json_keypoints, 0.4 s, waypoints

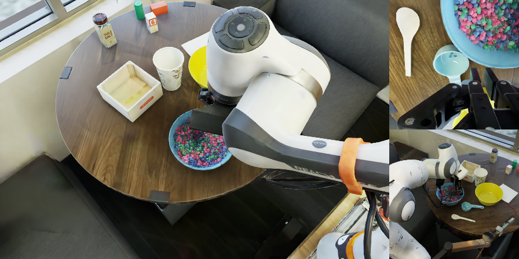R 476 52 112, 15 -21 -97, 81 59 0, 13. Camera 264 332 666, 35 -30 -89, -64 -77 0
{"arm": {"points": [458.0, 77.0, 228.3, 462.7, 42.4, 112.3, 488.9, 61.7, 112.2]}}

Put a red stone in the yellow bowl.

{"arm": {"points": [457.7, 143.0, 189.3, 465.0, 97.7, 77.1, 493.9, 114.6, 77.2]}}
